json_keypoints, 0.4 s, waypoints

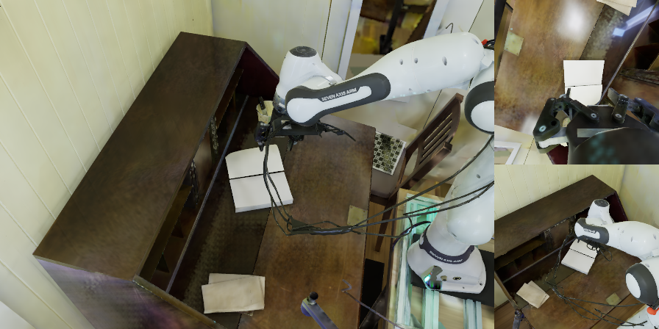R 537 -118 201, 13 11 -99, 88 45 17, 88. Camera 378 709 1137, 18 -61 -77, -96 -29 0
{"arm": {"points": [521.1, -131.8, 319.3, 489.1, -142.8, 192.0, 584.1, -93.7, 210.1]}}

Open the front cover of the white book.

{"done": true}
